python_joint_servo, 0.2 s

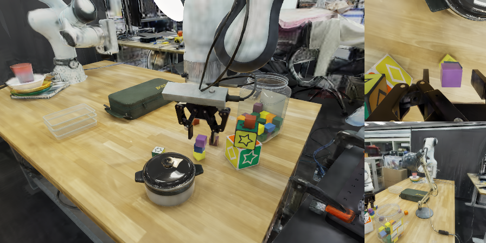R joints 8 26 9 -138 -17 164 95, 455 162 77, 0 -1 -100, 90 44 -1, 59. Camera 116 518 405, 66 -56 -49, -66 -75 -3
arm.servo_j([0.134, 0.460, 0.164, -2.410, -0.294, 2.855, 1.656])
arm.gripper.move(0.059)

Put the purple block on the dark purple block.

arm.servo_j([0.143, 0.483, 0.153, -2.400, -0.300, 2.868, 1.662])
